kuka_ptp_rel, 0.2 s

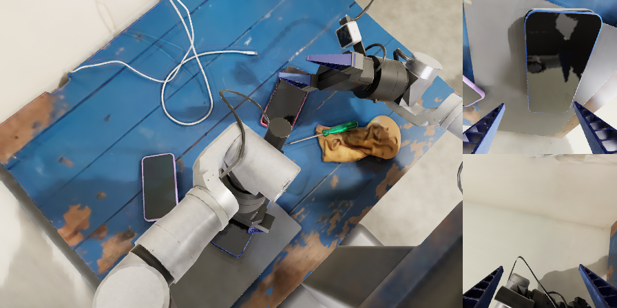R joints -1 -24 2 -85 -151 60 -131, 403 -153 256, 67 64 38, 36 18 -92, 102. L joints -83 40 -85 -102 80 88 75, 291 125 93, -7 23 -97, -94 -35 -1, 95. Camera 249 159 907, 17 -16 -97, -69 -72 0

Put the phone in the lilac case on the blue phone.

R: GRIP(103.4)
L: PTP_REL {A1 0.23, A2 2.02, A3 1.29, A4 4.40, A5 0.85, A6 -1.38, A7 1.83}
L: GRIP(96.0)
